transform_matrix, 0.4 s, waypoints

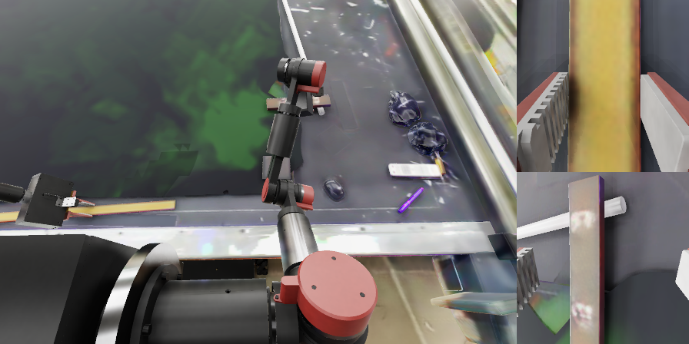R 605 -488 152, 45 -41 -79, -88 -3 -48, 69. L 266 260 15, 3 -43 -90, -100 -6 -1, 33. Camera 36 -297 759, 43 -1 -90, -2 -100 0
right matrix: -0.173 -0.876 0.450 0.605 -0.910 -0.033 -0.413 -0.488 0.376 -0.481 -0.792 0.152; gripper: 0.069
left matrix: 0.052 -0.998 0.031 0.266 -0.899 -0.060 -0.434 0.260 0.435 -0.006 -0.900 0.015; gripper: 0.033

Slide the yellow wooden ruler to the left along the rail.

right matrix: -0.172 -0.876 0.450 0.605 -0.911 -0.032 -0.412 -0.488 0.376 -0.481 -0.792 0.152; gripper: 0.070
left matrix: 0.053 -0.998 0.030 0.261 -0.901 -0.061 -0.429 0.383 0.430 -0.004 -0.903 0.015; gripper: 0.027
